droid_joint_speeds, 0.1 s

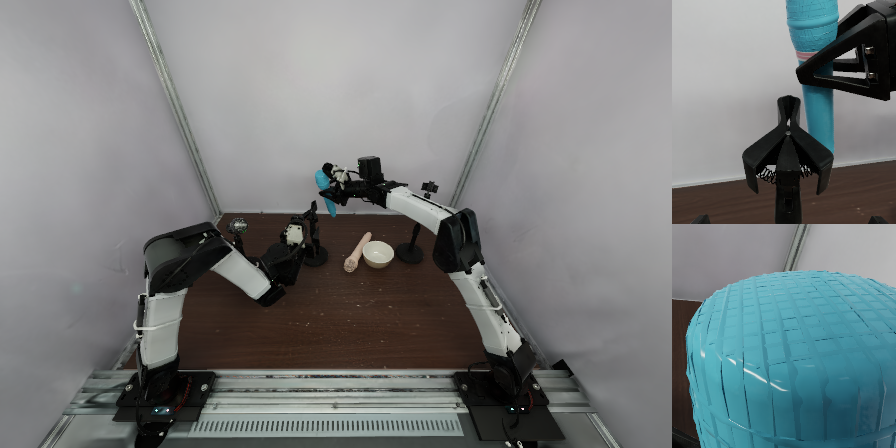R joints 32 140 135 -12 -32 -28, 525 41 266, 40 88 -26, 89 -31 32, 36. L joints -50 116 47 81 -36 8, 389 96 197, 96 -22 16, -22 -98 -1, 75. Camera -187 11 670, 79 -2 -62, -1 -100 2

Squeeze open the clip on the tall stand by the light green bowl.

[0.05, 0.06, 0.04, 0.07, 0.05, 0.08, 1.00, 0.00, 0.00, 0.00, 0.00, 0.00, 0.00, 0.19]
